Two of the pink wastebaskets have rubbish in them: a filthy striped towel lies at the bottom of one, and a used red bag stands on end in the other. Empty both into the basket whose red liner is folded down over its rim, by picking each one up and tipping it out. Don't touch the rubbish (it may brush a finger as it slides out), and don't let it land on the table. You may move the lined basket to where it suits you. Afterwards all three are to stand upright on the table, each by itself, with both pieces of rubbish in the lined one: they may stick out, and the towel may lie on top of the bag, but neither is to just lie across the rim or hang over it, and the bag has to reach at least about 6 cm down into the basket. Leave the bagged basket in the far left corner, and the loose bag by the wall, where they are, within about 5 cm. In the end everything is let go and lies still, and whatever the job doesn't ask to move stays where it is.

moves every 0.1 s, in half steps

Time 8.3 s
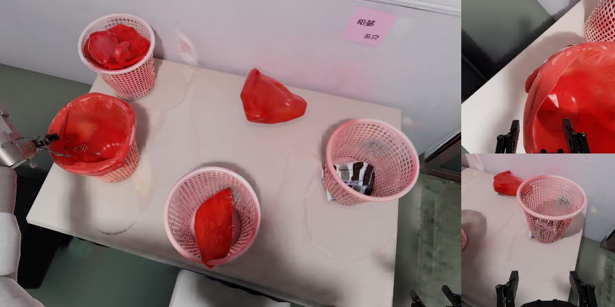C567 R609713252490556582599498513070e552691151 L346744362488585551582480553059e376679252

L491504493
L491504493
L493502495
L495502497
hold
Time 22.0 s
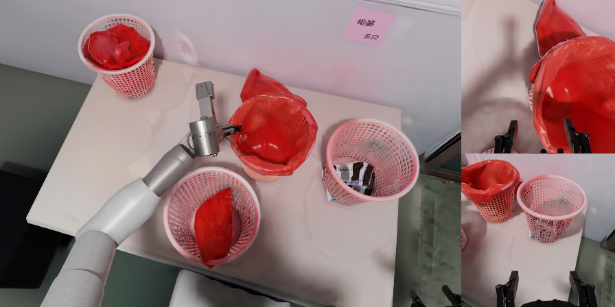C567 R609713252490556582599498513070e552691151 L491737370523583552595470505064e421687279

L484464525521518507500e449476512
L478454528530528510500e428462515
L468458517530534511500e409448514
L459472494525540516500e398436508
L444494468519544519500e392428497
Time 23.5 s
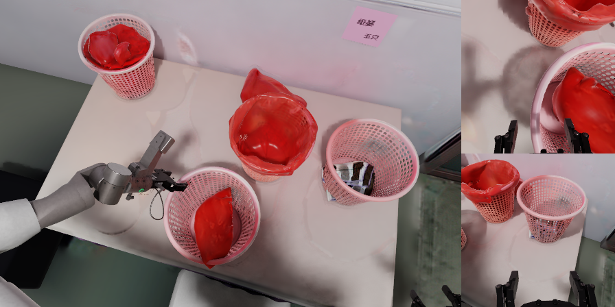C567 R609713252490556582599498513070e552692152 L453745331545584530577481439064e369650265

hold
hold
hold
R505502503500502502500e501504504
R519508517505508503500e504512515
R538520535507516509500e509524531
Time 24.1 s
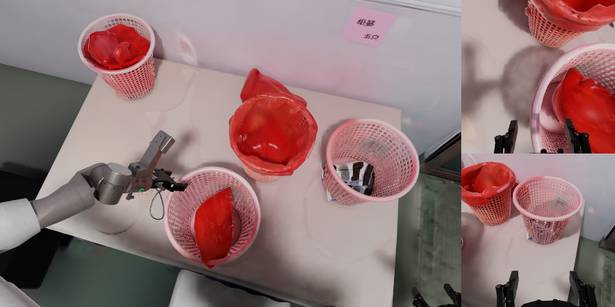C567 R612715255492554584600500509070e552693154 L453745331545584530577481439064e369650265

R553530552510522515500e516534548
R564540571511526519500e520542566
R568550588512530522500e525544583
R567560605510530525500e527544597
R559566618506528525500e531538610
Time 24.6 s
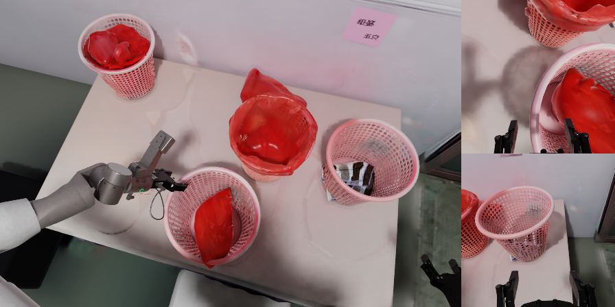C567 R629728274506548587597518483070e558702173 L453745331545584530577481439064e369650265

R551568634500528526500e535530620
R539566644496524527500e538518628
R525560648492518524500e541506631
R517550647485516519500e541492631
R510536640482512515500e538480628
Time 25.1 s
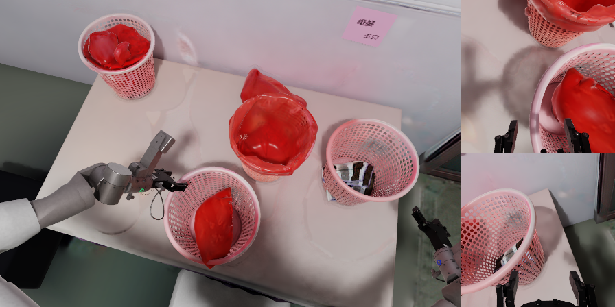C567 R638746308513559580586534461070e567705203 L453745331545584530577481439064e369650265

R504522629479510509500e537468622
R505510613476508504500e534460612
R503494597478504501500e532454600
R508484576479504497500e528452587
R513480557479504495500e523454571
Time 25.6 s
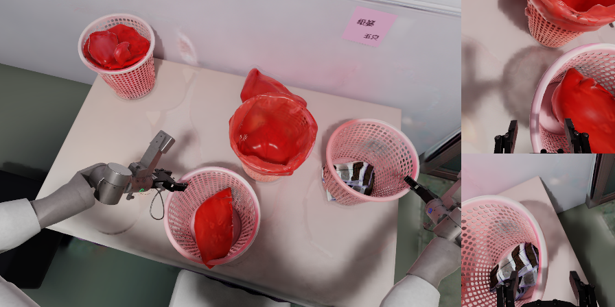C567 R639749330517575564582526449070e574695228 L453745331545584530577481439064e369650265

R513480543483504495500e519458556
R513480528487502494500e514468538
R506488515493502497500e508480523
R503494506e504492510
hold
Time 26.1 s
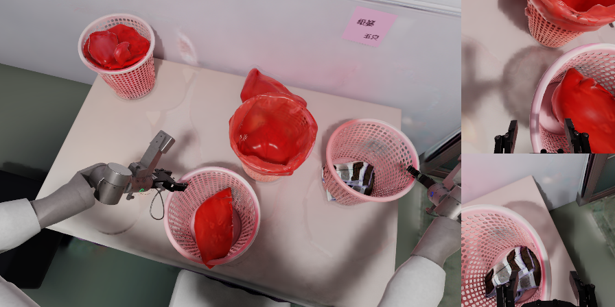C567 R641746335520579558581519445070e577689235 L453745331545584530577481439064e369650265

hold
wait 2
R501512504498498500490
R501522508498498500490
R503522508500500500494
R503518508
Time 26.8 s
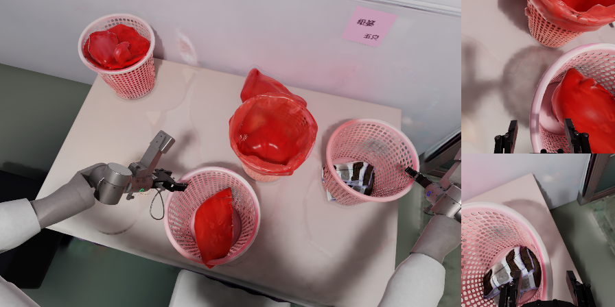C567 R641750336520579558582519446061e577688237 L453745331545584530577481439064e369650265

R503516506
R503516506
R503514504
R502514502
R502512502
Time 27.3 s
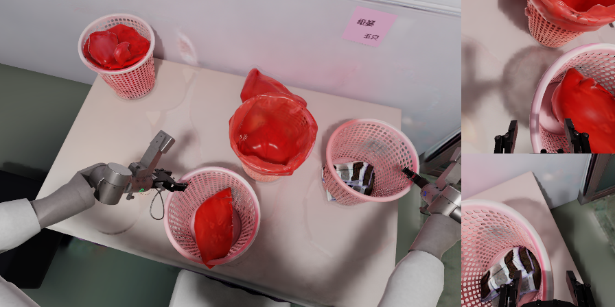C567 R641754337520579558582519445061e578686238 L453745331545584530577481439064e369650265

R502512500
R502510502
R502510502
R502506502
R502506500
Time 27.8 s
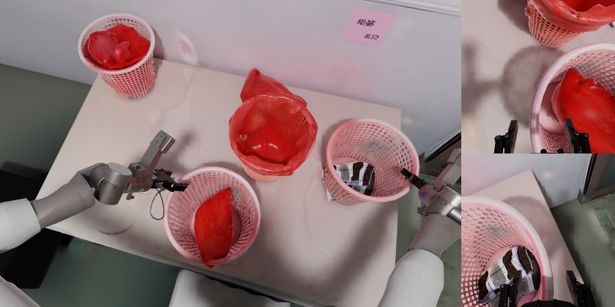C567 R642757338520579557582519445061e578685239 L453745331545584530577481439064e369650265

R502506502
R502506502
R502506502498498500475
R502506500498500500475
R502504502500500500485
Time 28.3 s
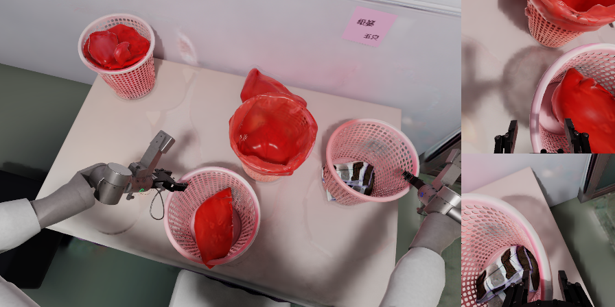C567 R642759338520580557582519446038e579683241 L453745331545584530577481439064e369650265

R502506502
R500508502
R502508502
R502506502
R502502500500500500464
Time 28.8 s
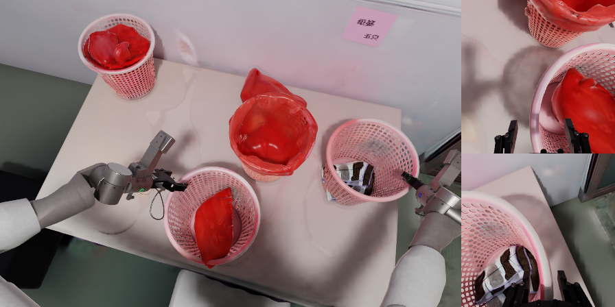C567 R642761338519580557582519446030e580682242 L453745331545584530577481439064e369650265

R502498500500500500464
R502498500500500500477
R502498500500500500483
R502498500500500500484
R502498500500500500484
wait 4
R501458506504498485490
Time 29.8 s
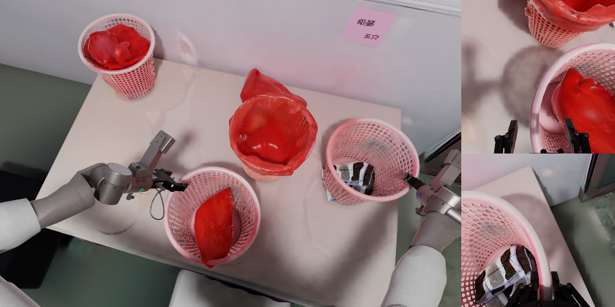C567 R642759338521580557582517446018e579683241 L453745331545584530577481439064e369650265

R500416510508496470490
R491396522509492468490
R486396525508488474490
R487390532509486478490
R489388534507484479490
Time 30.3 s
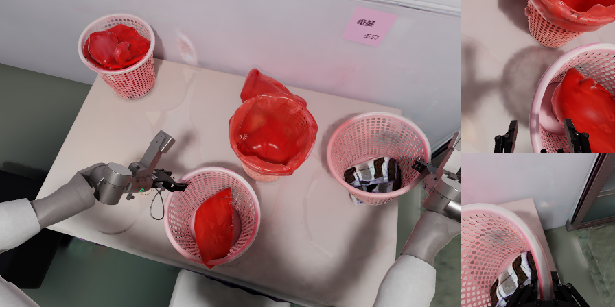C567 R641734343533570563589500453017e575691234 L453745331545584530577481439064e369650265

R490388538507482481490
R490386542509482482490
R491384544509484482490
R490384542508484485490
R489384544508482485490
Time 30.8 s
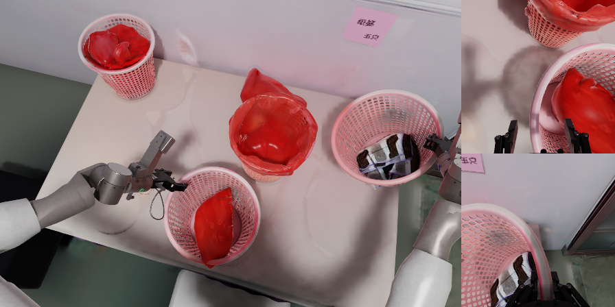C567 R639708352533562571594489467017e581686236 L453745331545584530577481439064e369650265

R491382544510482484490
R491382544510480486490
R489382544508480487490
R493384544508482487490
R491386544508482489490
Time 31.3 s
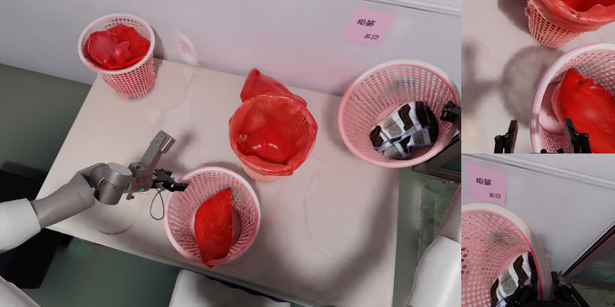C567 R636681363526554580596479482017e588675241 L453745331545584530577481439064e369650265

R494428527507488493490
R500468510
hold
hold
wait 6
R493500505499500496490e498500502
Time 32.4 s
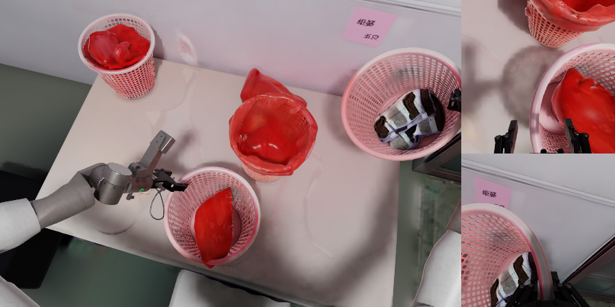C567 R636675365525552582596477485017e589671243 L453745331545584530577481439064e369650265

R473500522498496484490e493502507
R440494546499492466490e484504513
R405486565502486451490e478506518
R366480578507480442490e473508520
R334476581510474438490e469508521
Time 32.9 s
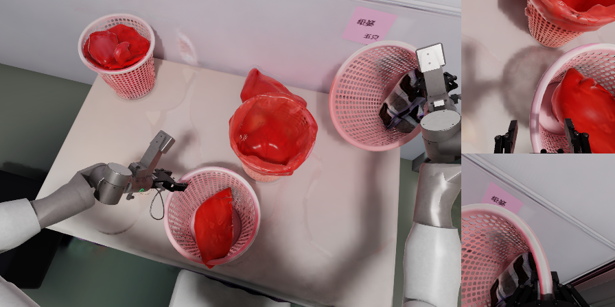C567 R615672379534538586582443493017e585672246 L453745331545584530577481439064e369650265

R303474575515468439490e467508523
R283472560519466442490e467506521
R280472542523466450490e471506519
R297478524522466460490e474504516
R339484507520472471490e481504511
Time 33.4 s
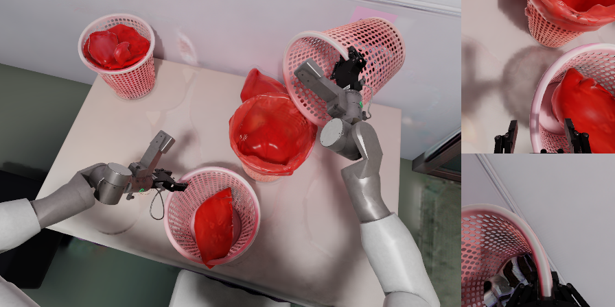C567 R563667391517510598551414500017e577674250 L453745331545584530577481439064e369650265

R403490499513484482490e489502506
R463494498505494491490e494500503
R496492501
R502492500
R502492500
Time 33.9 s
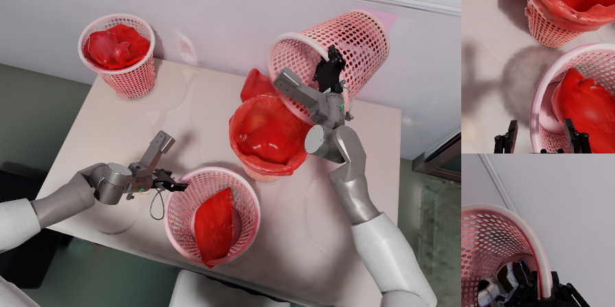C567 R554667390512506599546411500017e576675251 L453745331545584530577481439064e369650265

R504492499
R504492499
R502494500
R502496500
hold
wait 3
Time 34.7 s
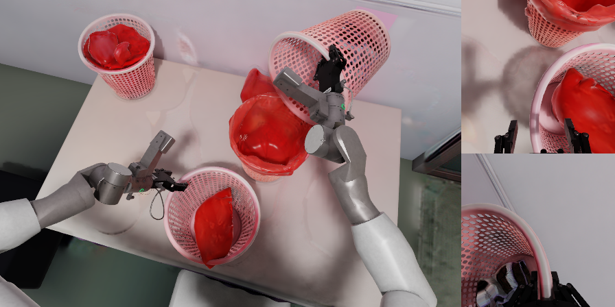C567 R555666390512505599546411499017e576675251 L453745331545584530577481439064e369650265

R491500495506500497490
R480502489509500493490
R470510487509498491490
R465512485509498491490
R472510486507498493490
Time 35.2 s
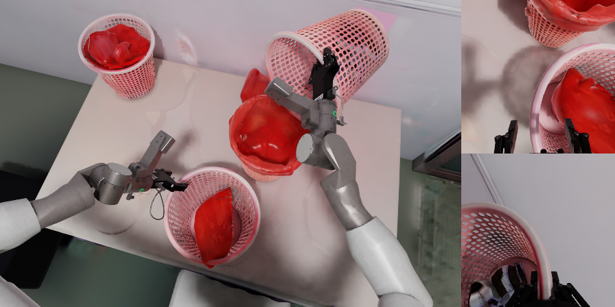C567 R550666388513496599540409491017e575677249 L453745331545584530577481439064e369650265

R474512486505498493490
R475514484505500491490
R473516482505500491490
R473516482507498493490
R473514482507498493490
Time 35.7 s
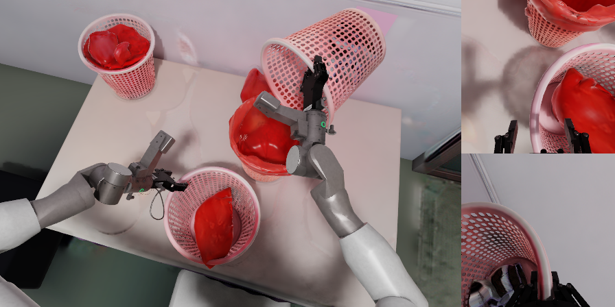C567 R545667384512489599533407485017e574680247 L453745331545584530577481439064e369650265

R477516483505500493490
R475514484505500491490
R473514482505500491490
R473514482505498493490
R475514484505498493490
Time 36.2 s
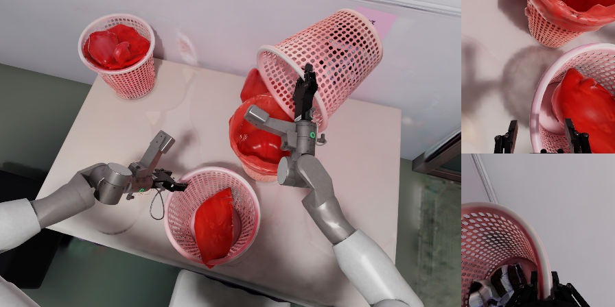C567 R540670379511482598526406480017e573683246 L453745331545584530577481439064e369650265

R479512485505500493490
R482512487505500493490
R482512489503498493490
R484512490503498495490
R486508490503500495490
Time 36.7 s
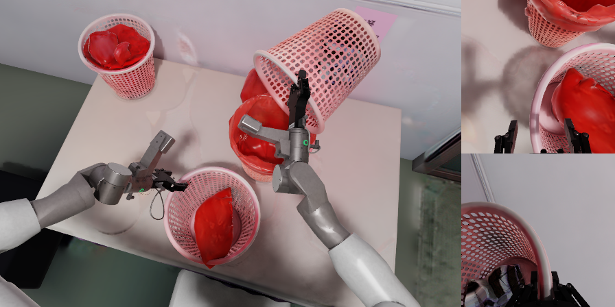C567 R536671376510477597521405476017e573685244 L453745331545584530577481439064e369650265

R486510490501500496490
R487510492501500496490
R489508492503500495490
R489508494
R491510495502500498490
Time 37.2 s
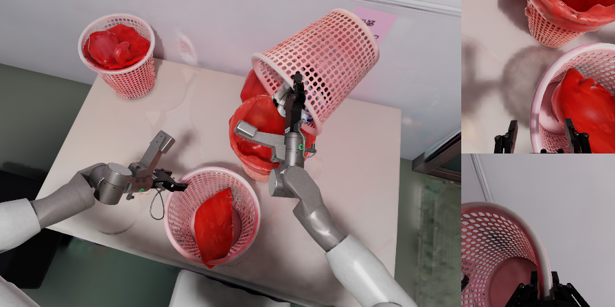C567 R534672374509474596518406473017e572686244 L453745331545584530577481439064e369650265

R491508495
R493508495499500496490
R493510493
R491510493502500498490
R491510495502500498490
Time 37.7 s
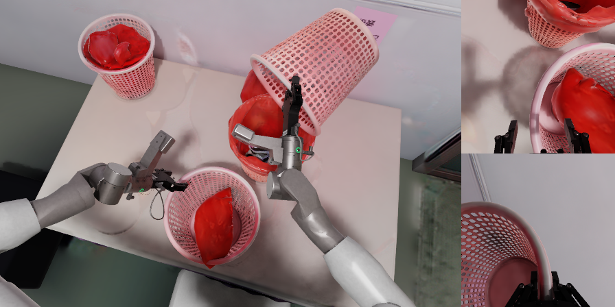C567 R532672373509472596516406471017e571686243 L453745331545584530577481439064e369650265

R491512495499500496490
R493510495499500496490
R493510495502500498490
R493508495502500498490
R493510497
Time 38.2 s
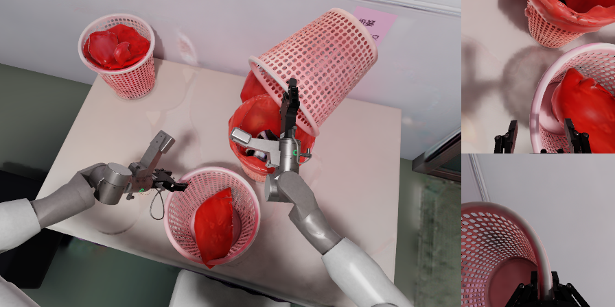C567 R531673372508470595514406469017e571687243 L453745331545584530577481439064e369650265

R496510499
R498508498
R498506498
R498506500
R498506500
R498506500
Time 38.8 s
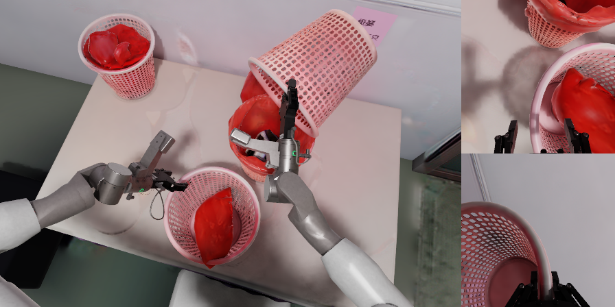C567 R530673372508470595514406470017e571687243 L453745331545584530577481439064e369650265

hold
hold
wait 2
R509498503e502500500
R528494508499504506490e500500500
R561488517498512514490e498500500
